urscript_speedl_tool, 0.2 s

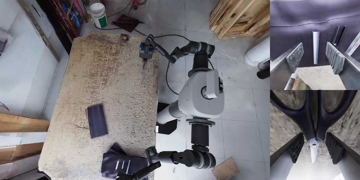R 127 1408 825, -2 98 -18, 99 -1 -16, 42. L -65 1324 -333, 5 98 17, -97 0 25, 43. Camera 1436, 0 95 31, 100 0 0

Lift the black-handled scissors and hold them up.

speedl(in_tool([-0.013, -0.001, -0.040, 0.00, 0.00, 0.00]), a=5) # right
rq_move(255) # right
speedl(in_tool([0.000, 0.000, 0.000, 0.00, 0.00, 0.00]), a=5) # left
rq_move(115) # left
